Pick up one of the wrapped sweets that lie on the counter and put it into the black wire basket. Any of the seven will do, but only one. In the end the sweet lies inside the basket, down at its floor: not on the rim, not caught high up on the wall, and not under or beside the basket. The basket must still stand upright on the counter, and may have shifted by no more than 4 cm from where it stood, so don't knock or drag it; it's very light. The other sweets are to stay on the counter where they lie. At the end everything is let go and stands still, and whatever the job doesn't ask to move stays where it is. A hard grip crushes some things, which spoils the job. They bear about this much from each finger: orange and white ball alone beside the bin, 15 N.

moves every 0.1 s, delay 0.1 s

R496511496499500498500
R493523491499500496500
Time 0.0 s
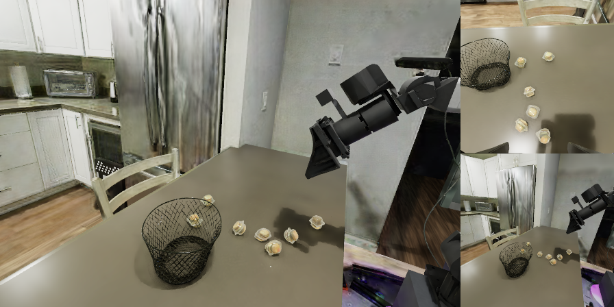C520 R551556378433566534547502588074

R491536487498500494495
R491551484497500491495
R495554487496502490500
R495556490496503489500
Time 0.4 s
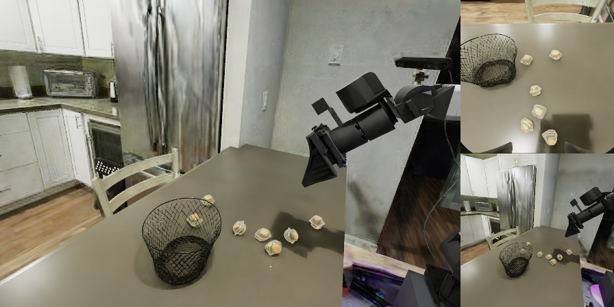C520 R548563373434568531543502590069

R494555490497504490500
R494550491497503491500
R495553491497503491493
R495551494497503491493
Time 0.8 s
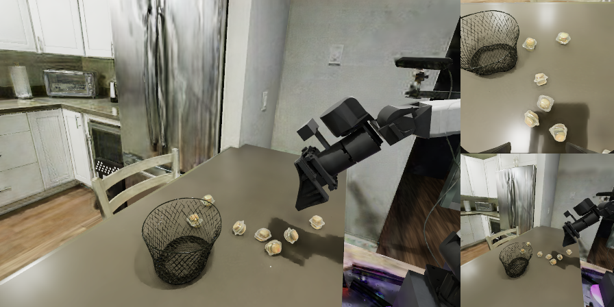C520 R546575370439573529544501590064

R496549494498503492500
R498541495498503493500
R499535496499503494500
R499532498499503495500
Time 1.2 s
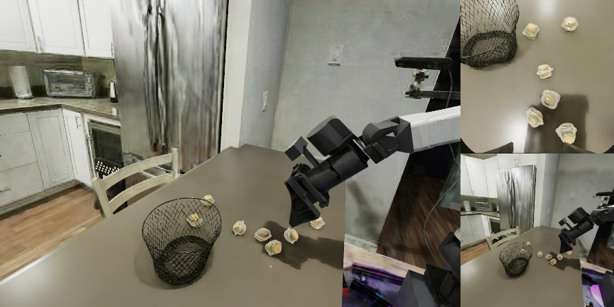C520 R544583368442576528544501590062

R500532498499502494500
R502533498499502493500
R504531497499502493500
R505528497499502494500
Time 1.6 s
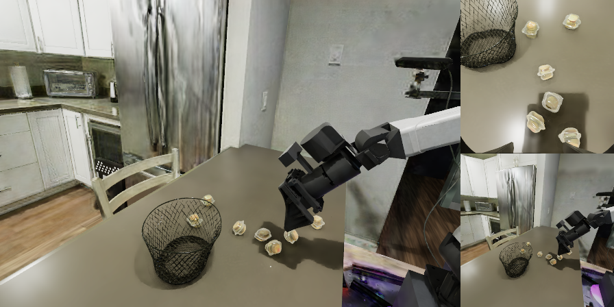C520 R541587369443577529545500589062

R505527497499502494500
R505528498499502494500
R505529498499502494500
R507528497499501494500
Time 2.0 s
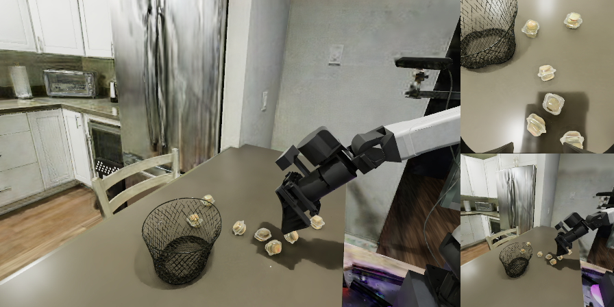C520 R540589369442577529545500589062

R508525497499501494500
R508522497499501494500
R508521497499501494500
R509522497498501494500
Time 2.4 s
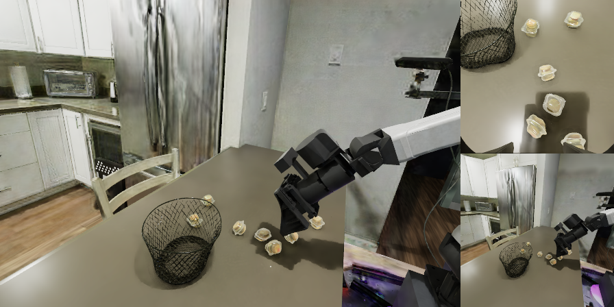C520 R540590369442576529545500589062

R509522497498501494500
R509519497499501494500
R506511497499501496500
R502503498
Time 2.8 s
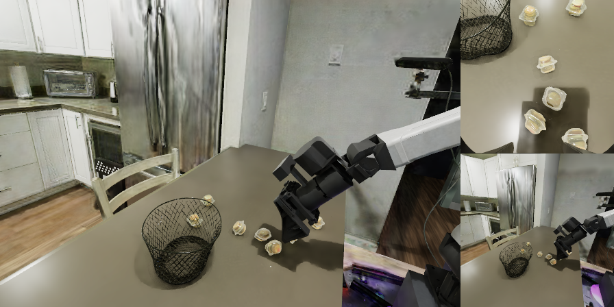C520 R542595369446579528545499589062

hold
hold
hold
R497509502500500500495
